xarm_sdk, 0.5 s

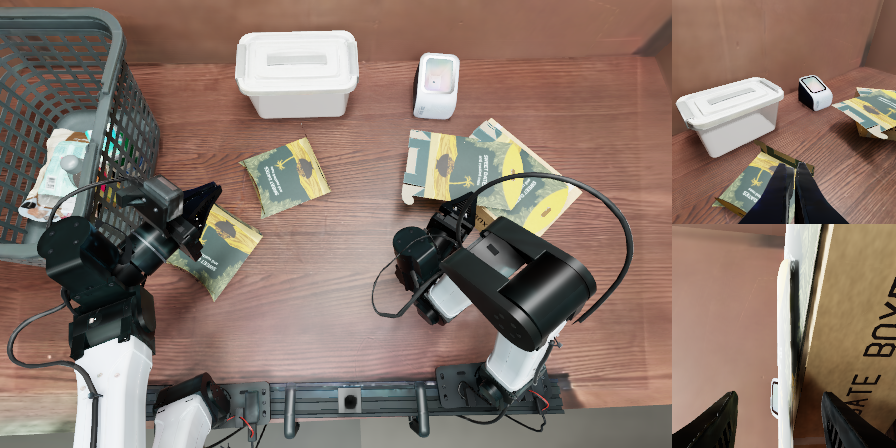R 320 -244 95, 72 -69 -7, -9 1 -100, 47. L 306 189 266, 73 -66 -14, -67 -74 1, 0. Camera 60 29 792, 33 -3 -94, -8 -100 0
right.set_servo_cartesian([319.9, -243.7, 95.3, -94.2, -3.2, -133.3])
right.set_gripper_position(399)
left.set_servo_cartesian([306.0, 189.0, 265.6, 174.1, -81.7, -36.2])
left.set_gripper_position(0)

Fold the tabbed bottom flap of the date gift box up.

right.set_servo_cartesian([326.4, -243.5, 101.2, -93.5, -0.7, -134.5])
right.set_gripper_position(394)
left.set_servo_cartesian([305.8, 188.8, 265.4, 173.7, -81.6, -35.8])
